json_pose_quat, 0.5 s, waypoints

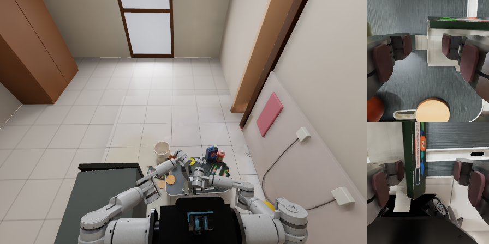R 394 -96 16, 0 -3 -100, -3 -100 3, 101. L 517 -44 49, -1 -24 -97, -100 3 0, 67. Camera -86 66 1549, 65 -3 -76, -3 -100 2
{"right": {"position": [0.394, -0.096, 0.016], "rotation": [0.017, 1.000, -0.014, 0.000], "gripper": 0.101}, "left": {"position": [0.517, -0.044, 0.049], "rotation": [0.088, 0.689, -0.714, 0.087], "gripper": 0.067}}

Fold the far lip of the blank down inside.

{"right": {"position": [0.394, -0.097, 0.016]}, "left": {"position": [0.520, -0.045, 0.044], "rotation": [0.092, 0.691, -0.712, 0.085], "gripper": 0.066}}
